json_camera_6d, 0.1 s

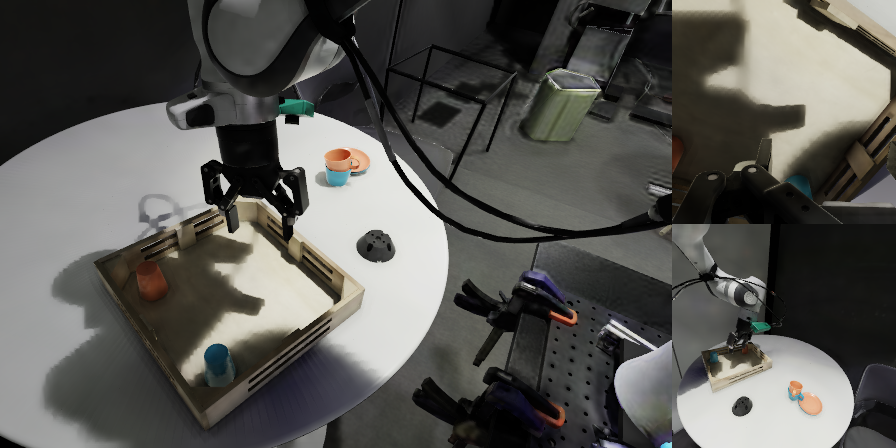R -108 14 589, 3 87 49, 96 11 -26, 79. Camera 542, 10 -73 -68
{"arm": {"position": [-0.108, 0.014, 0.589], "rotation": [0.286, -0.477, 0.831, 0.958, 0.114, -0.265], "gripper": 0.079}}

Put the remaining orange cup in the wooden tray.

{"arm": {"position": [-0.102, -0.011, 0.613], "rotation": [0.343, -0.582, 0.737, 0.931, 0.106, -0.350], "gripper": 0.080}}
